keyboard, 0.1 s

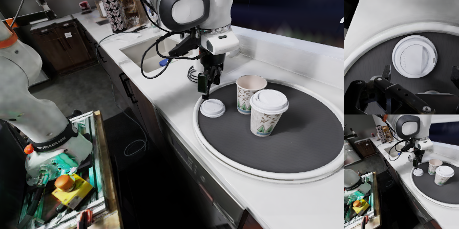R 82 348 479, -2 100 2, 54 -1 84, 88. Camera 447, -10 67 74, 99 15 0

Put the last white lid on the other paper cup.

> f4
